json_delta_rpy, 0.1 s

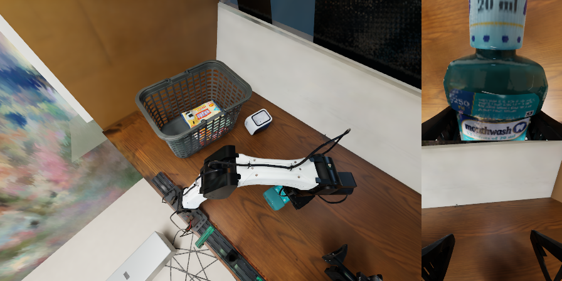R 242 -268 181, 99 -7 -8, -7 -100 -2, 97. L 279 0 177, 16 12 -98, -24 -96 -16, 67. Camera -44 64 819, 38 36 -85, 69 -72 0

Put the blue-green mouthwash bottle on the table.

{"left": {"position": {"x": -2.1, "y": -9.5, "z": -9.0}, "rotation": {"roll": -0.3, "pitch": 0.6, "yaw": 0.6}, "grip": 0.63}}
